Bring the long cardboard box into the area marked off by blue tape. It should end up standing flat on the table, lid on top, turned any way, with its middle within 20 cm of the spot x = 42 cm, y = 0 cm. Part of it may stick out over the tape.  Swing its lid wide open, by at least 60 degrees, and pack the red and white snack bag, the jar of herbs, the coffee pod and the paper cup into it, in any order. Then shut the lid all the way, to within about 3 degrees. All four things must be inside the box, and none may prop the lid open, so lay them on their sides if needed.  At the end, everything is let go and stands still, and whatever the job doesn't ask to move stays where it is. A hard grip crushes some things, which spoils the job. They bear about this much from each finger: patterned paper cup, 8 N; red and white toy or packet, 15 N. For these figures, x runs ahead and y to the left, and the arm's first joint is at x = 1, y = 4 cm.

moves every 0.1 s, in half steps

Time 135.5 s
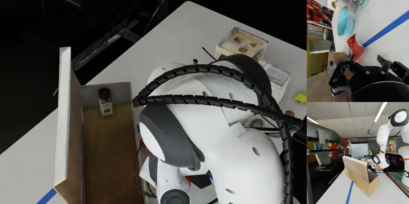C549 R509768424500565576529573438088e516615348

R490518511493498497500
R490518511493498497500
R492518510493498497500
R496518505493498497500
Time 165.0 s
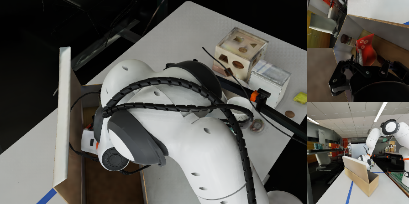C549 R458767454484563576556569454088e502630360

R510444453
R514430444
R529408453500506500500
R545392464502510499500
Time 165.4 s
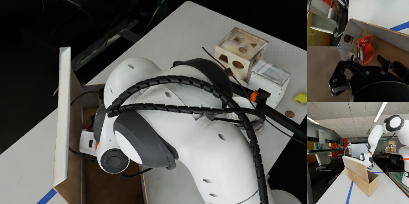C549 R459759448485563576556569454088e506624354

R574372481501514494500
R593360490502518492500
R625384495503516479500
R649414494503514467500
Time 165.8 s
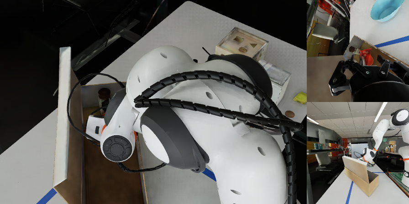C549 R473742449496562578557566451088e518614347

R668458494504510455500
R675492494504508447500
R671518496505506445500
R668530501505504442500
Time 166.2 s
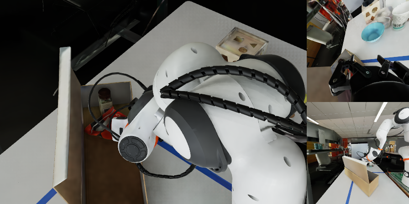C549 R496740449513559580569552449088e526610344

R662536507505504442500
R662540515505504442500
R660546523504504443500
R659552528505504445500
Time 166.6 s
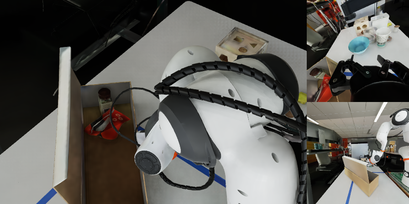C549 R525747448536549580580529447088e523612348

R656556535504506447500
R655558538502508448500e428576584
R642560544501512457500e433584588
R628558551501514464500
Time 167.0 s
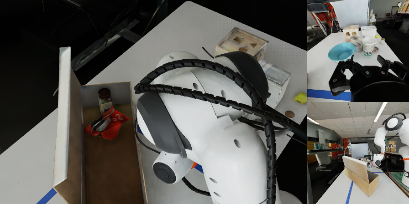C549 R550754450552537577581509441088e515620357

R596552552500512474500
R572546549501512480500
R539534539500508488500
R515524531501504494500
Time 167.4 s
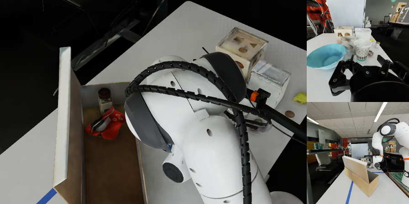C549 R562758453560531574578500437088e510628364

R499516524
R494512520
R495510518
R494508516
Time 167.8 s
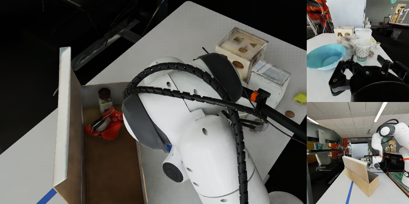C549 R562759454560531574578499437088e509630365

R495510515
R497508509
R500508504
R501504502
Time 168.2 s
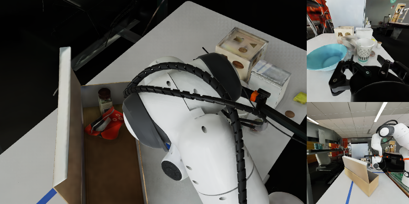C549 R562760456560531574578500437088e509631367

hold
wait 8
R510502512
R525506527
R535508539
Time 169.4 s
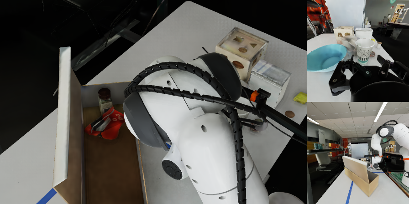C549 R563760457561530574577501436088e509631368

R540514548
R532516539
R528518536
R523518535
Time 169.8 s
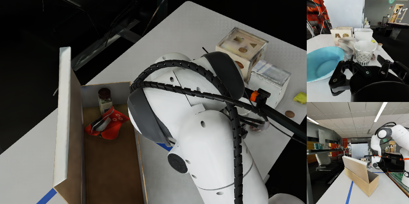C549 R568761462562530573576500435088e511633371

R520518535
R516516528
R516514525
R514514522
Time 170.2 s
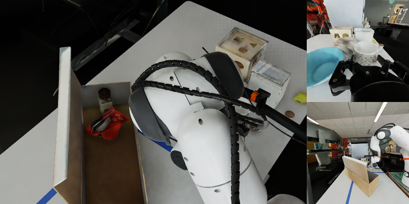C549 R570761465562530573576500436088e511635373

R515514524
R515514524
R516514525
R513514520
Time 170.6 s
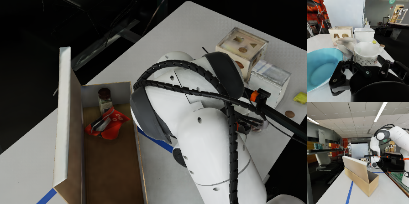C549 R571762467562530573576500436088e512636374

R510512515
R507512510
R503512508
R503510508
